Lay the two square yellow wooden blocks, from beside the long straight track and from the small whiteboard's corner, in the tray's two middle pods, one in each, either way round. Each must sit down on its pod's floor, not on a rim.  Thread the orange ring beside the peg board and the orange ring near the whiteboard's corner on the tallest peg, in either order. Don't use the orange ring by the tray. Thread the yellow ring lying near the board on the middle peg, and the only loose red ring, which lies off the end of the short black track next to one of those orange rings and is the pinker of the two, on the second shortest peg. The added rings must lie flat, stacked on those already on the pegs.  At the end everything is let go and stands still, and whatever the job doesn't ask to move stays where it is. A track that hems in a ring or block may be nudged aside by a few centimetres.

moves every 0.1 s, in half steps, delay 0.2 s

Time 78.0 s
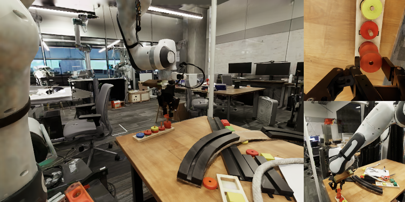C512 R520561429500600499440501580036e469431342

R498498498
hold
hold
R500500498
R500502498
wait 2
R498504498
R498504498
R498504498
R500504498
R500504500
R500504500
R500504502
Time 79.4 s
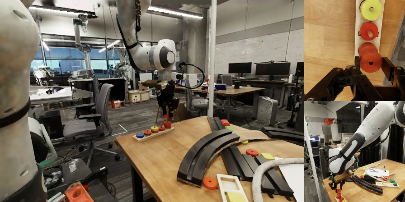C512 R519561428500600499440501580036e469431342

R500504502
R502504504
R502506504
R502506504
R502510504
R502512504
R502510504
R502510506
R502510506
R502510506
R502510506
R502510504
R502510504
R500506502
hold
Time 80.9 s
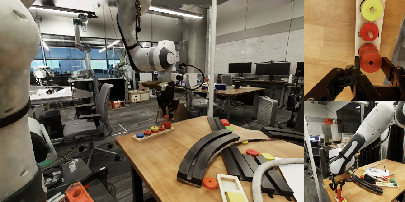C512 R519562428500600499440501580036e470431343

R500492502
R500488502
R500490502
R500490502
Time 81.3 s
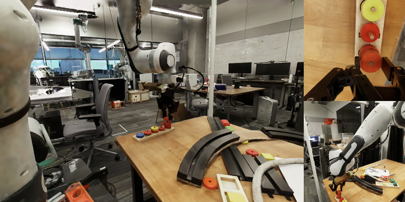C512 R519564428500600499440501580036e470432343

R500490500
R500492498
R498494498
R498496496
R498498496
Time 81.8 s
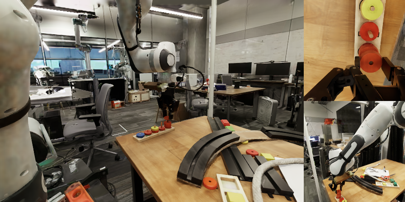C512 R520563429500600500440500580036e470432343

R498500494
R498500494
R498500494
R498500494
R498500496
R498500496
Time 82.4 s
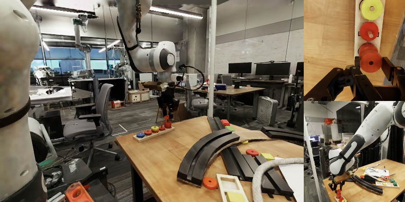C512 R520563429500600500440500580036e470432343

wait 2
R500506498
R500512500
R500518500
R500524500
R500524502
R502524504
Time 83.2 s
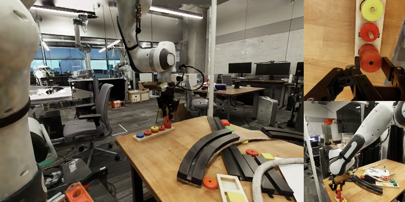C512 R519563428500600499440501580036e470432343

R505524508
R505524508502500498514
R505522510502500498510
R505520510504500498510
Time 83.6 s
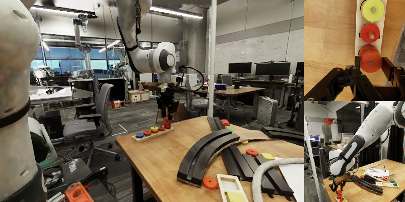C512 R519564427499600498440501580036e470432343

R507518512504500498505
R507518512
R507516512
R507516512
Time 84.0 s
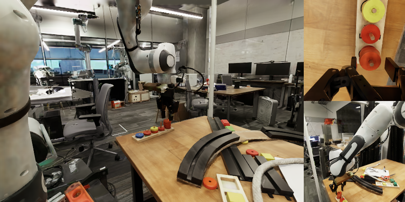C512 R519565427499600498440501580047e470432343

R505512510
R505508508
R502502506
R502498504
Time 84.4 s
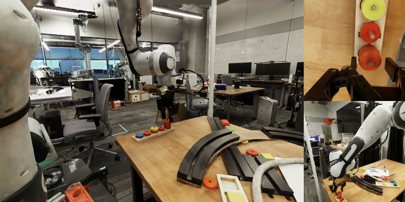C512 R519567428500600499440501580047e470433344

R502496502
R502496502
R502496502
hold
hold
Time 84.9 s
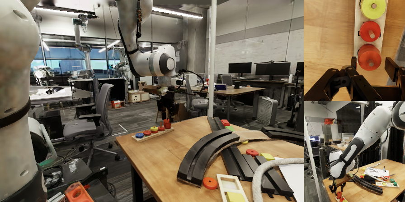C512 R519567429500600500440500580047e471433345

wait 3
R498470498
R500440498
R524414474498486500500
R546396448496472502500
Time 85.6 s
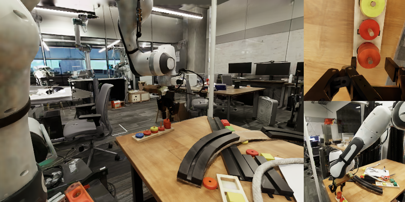C512 R520566429501600500440500580047e471433344

R565420427496464502510
R574450416496464502510
R570482414498466502509
R543500431498474502500
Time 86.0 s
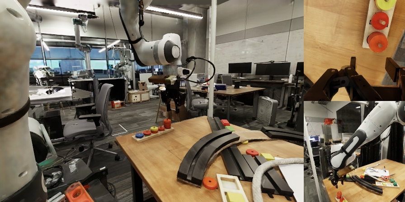C512 R528554425501600500431501573053e470429339

R537508435498474502500
R539506437498472502500
R549504434500470502500
R542502445500476502500
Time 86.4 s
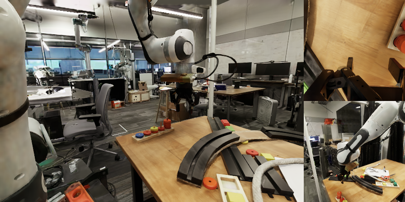C512 R538554416501600499422501562057e474428335

R548504442502474502494
R550506442502472502494
R556508440502470502495
R544508450502476502500
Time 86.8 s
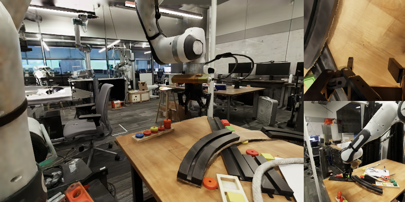C512 R547555407501600498414502552054e477428333

R547512452502476502500
R550514452504474502500
R558516449504470502500
R551512460504476502500
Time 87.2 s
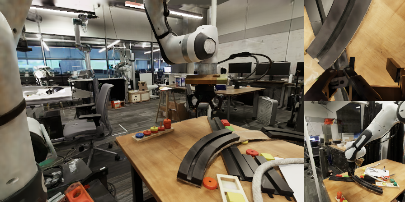C512 R555555398501600498409502540051e480428330

R557512464504476502500
R562514465504472502500
R567514461504470502500
R556514468504476502500
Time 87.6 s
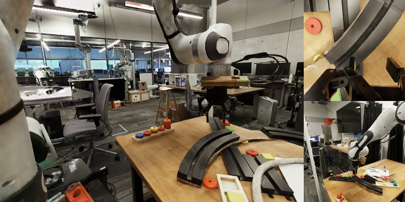C512 R564557389501600498404501528051e483429328

R557514464504476502500
R559516463504472504500
R567516459504470504500
R556514468504476504500
